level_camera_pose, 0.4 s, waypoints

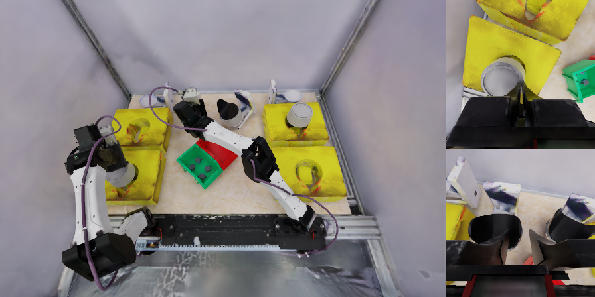R -139 707 607, -1 35 94, 99 -14 6, 45. L -412 676 323, -18 84 52, 93 -2 36, 3. Camera 857, -3 87 49, 100 3 0
R465677402499535594599486506045 L397669331482584552593498536003

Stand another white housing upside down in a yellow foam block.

R465677405498534594599486508046 L397666332482580556594497535000
